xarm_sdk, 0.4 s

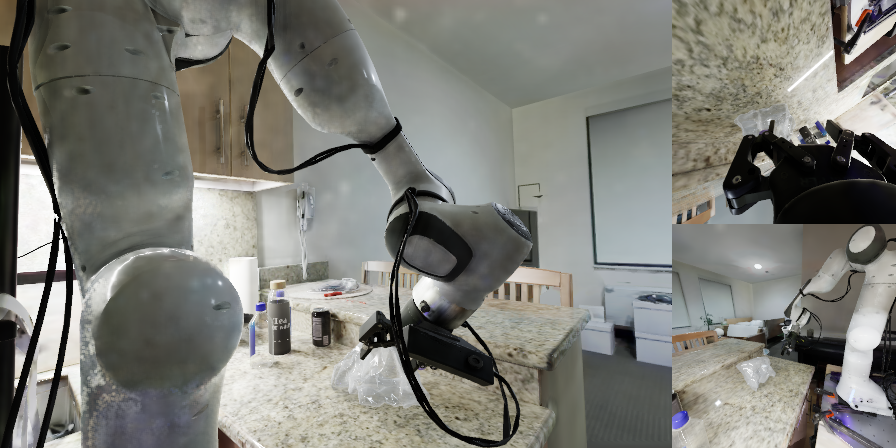R 384 15 138, 9 68 -73, -73 54 41, 88. Camera -103 -344 381, 72 69 3, 69 -72 -3
arm.set_servo_cartesian([384.2, 15.1, 138.3, 150.4, 33.2, -144.0])
arm.set_gripper_position(850)

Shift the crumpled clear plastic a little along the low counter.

arm.set_servo_cartesian([385.7, 14.4, 136.5, 150.4, 33.1, -143.9])
